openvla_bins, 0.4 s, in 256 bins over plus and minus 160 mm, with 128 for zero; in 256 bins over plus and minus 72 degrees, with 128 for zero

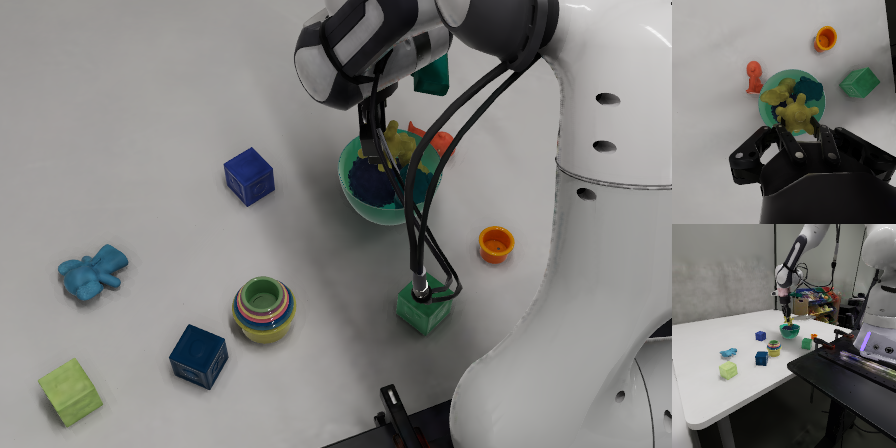R 56 -111 1293, 11 61 79, -6 79 -60, 46. Camera 1135, 0 -57 -82

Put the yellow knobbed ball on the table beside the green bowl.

193 122 134 130 127 133 18
